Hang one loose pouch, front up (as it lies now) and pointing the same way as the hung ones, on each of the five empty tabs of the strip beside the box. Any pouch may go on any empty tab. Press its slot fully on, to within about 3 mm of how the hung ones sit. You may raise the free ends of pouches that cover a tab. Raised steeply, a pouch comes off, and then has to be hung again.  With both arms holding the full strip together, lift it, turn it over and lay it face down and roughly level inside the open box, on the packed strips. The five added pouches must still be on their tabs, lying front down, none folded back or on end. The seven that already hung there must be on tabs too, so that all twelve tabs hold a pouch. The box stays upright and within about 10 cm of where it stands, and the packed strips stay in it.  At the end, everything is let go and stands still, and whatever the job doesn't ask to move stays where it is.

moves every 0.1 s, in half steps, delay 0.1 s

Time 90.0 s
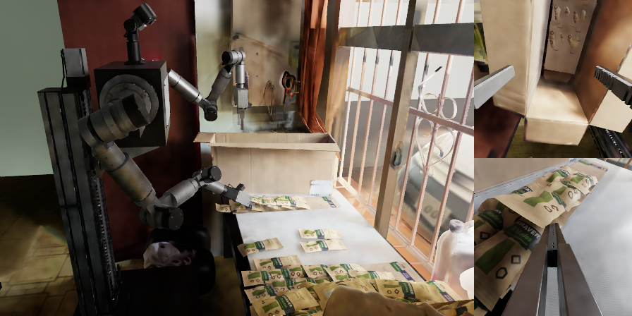C520 R516670571565559549566489425000e439622467 L503605643502600499513498401093e466583662

hold
hold
hold
R484504498500504500500
R466508495500508500500
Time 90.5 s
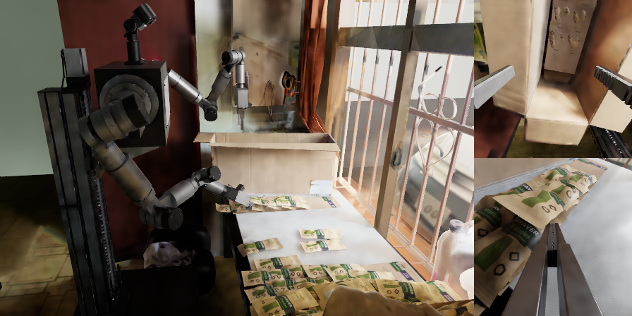C520 R515670570565559548565489425000e438623467 L503605643502600499513498401093e466583662

R456504486501510504500
R453498477501512508500
R458482484500520514514
R463464493499526518506
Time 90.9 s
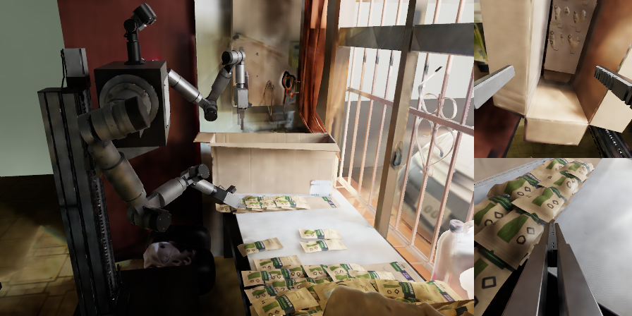C520 R506671567566562541558492419003e429622469 L503605643502600499513498401093e466583662

R446476523497522524540
R427496544494516529540
R435502545495510523540
R448508539496506518540
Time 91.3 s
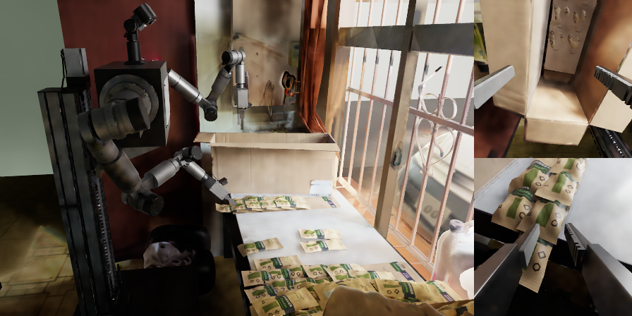C520 R493667572559575530547499412035e422614482 L503605643502600499513498401093e466583662

R473504520499502510539
R495498505500500502526
R500500500500500500513
hold
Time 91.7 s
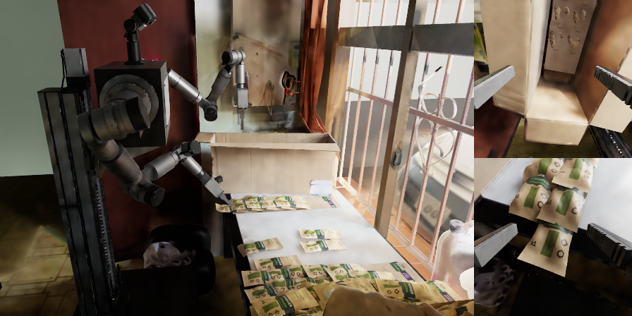C520 R488668576555579528545501411080e422610488 L503605643502600499513498401093e466583662

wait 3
R508518501
R514534502
R514542502
R512542504
